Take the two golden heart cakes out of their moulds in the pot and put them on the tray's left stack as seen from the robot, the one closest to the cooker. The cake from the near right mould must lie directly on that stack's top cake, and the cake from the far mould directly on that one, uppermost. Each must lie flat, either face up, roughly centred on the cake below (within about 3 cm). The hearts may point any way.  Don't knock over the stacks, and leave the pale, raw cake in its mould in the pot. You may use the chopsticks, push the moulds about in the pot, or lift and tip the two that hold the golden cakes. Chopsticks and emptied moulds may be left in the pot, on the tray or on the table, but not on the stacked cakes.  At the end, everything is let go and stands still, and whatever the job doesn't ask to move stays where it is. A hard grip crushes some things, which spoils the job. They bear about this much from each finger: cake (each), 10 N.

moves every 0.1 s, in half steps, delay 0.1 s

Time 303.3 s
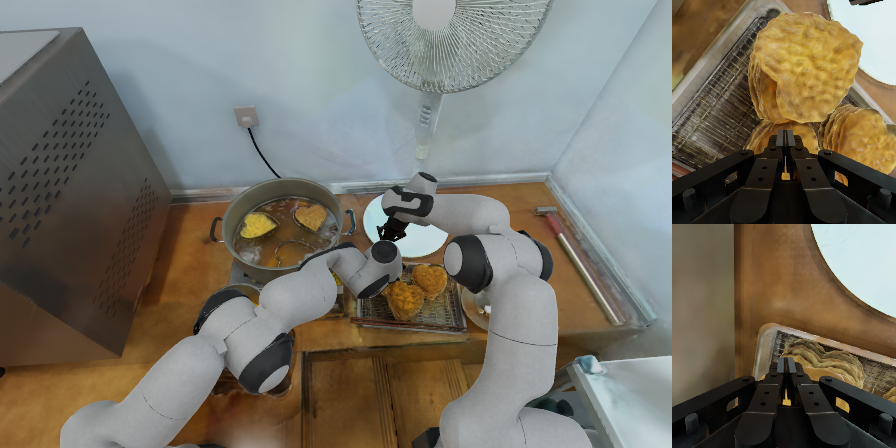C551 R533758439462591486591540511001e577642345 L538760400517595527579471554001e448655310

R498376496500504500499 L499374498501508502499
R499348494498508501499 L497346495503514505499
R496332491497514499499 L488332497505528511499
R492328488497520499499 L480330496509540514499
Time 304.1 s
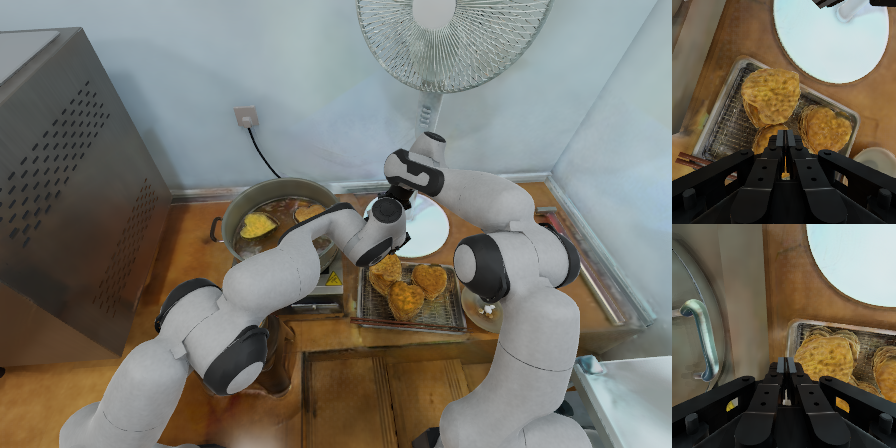C551 R532716441465593493594535497001e575625333 L534716405515594531593476529001e439635306

R454426511495536498499 L405430541514566524499
R454450515495536498499 L401456543514568524499
R458476523496536497499 L403482542513568523499
R460490528498534496499 L405496543513568523499
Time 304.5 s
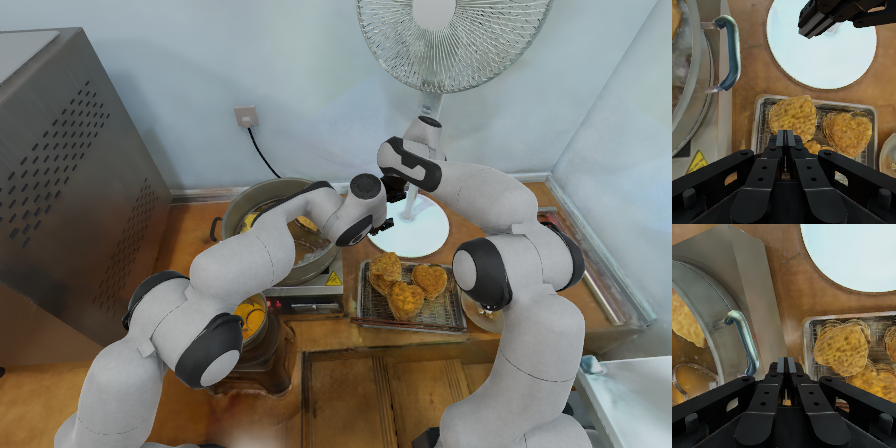C551 R526704442466594497592533479001e572620328 L518703413512593534599488497001e431627305

R460498532500536496499 L412502547517568521499
R459502535502536495499 L415504550518568518499
R456502537502536495499 L419502552518568518499
R453502536502536495499 L420500556518568518499
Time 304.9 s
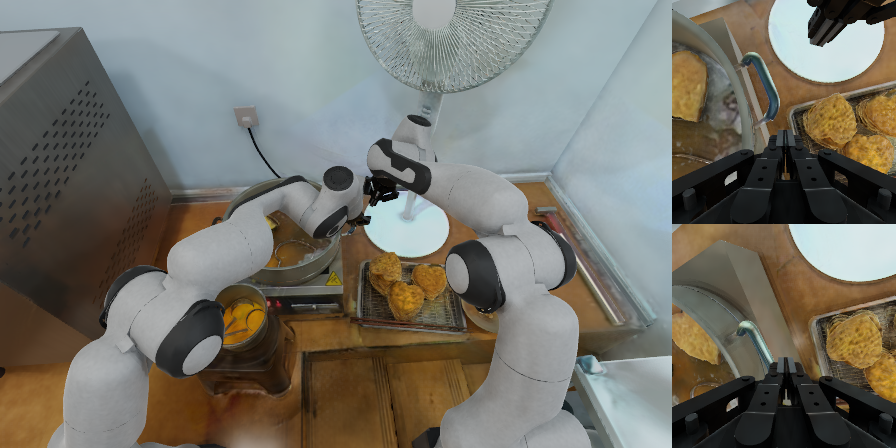C551 R520703443469595501588529462001e568620328 L502703421511593536594502465001e423623307

R449502538502536495499 L422498560518568520499
R447504537502536495499 L425498561520568519499
R443506538502536495499 L427498564520568519499
R443508538502536495499 L429498565520568519499
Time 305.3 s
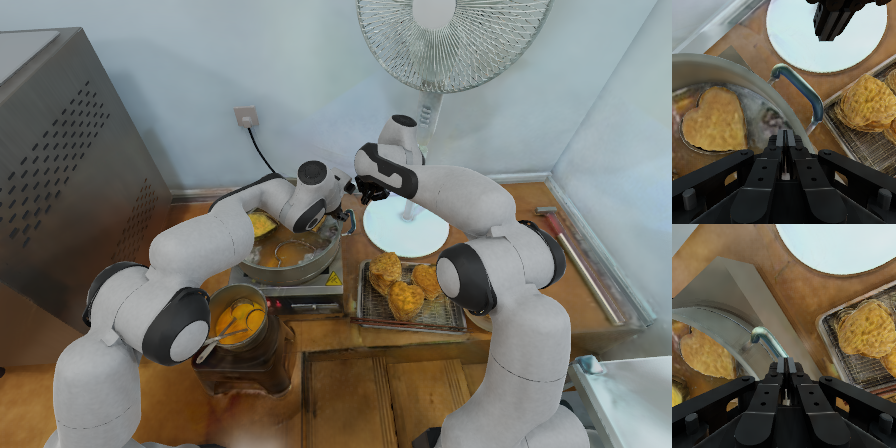C551 R513702445474596506581525446001e564620328 L488703430513591539576516438001e417622310

R441510539502536495499 L428498568520568519499
R441510539502536495499 L430498571520568519499
R438508537504536494499 L434500576519568517499
R435508536504536494499 L437504581519568517499
